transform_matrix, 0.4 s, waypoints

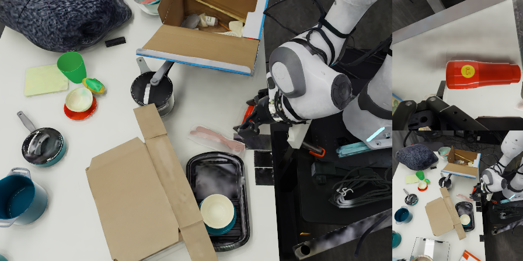R 360 19 19, 50 -27 -82, 40 92 -7, 88. Camera 438 498 854, 6 -46 -89, -100 -7 -3
matrix: -0.772 0.397 0.496 0.360 0.294 0.915 -0.275 0.019 -0.563 -0.067 -0.824 0.019; gripper: 0.088

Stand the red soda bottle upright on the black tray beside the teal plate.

matrix: -0.882 0.232 0.410 0.362 0.116 0.950 -0.289 0.064 -0.456 -0.208 -0.865 0.059; gripper: 0.084
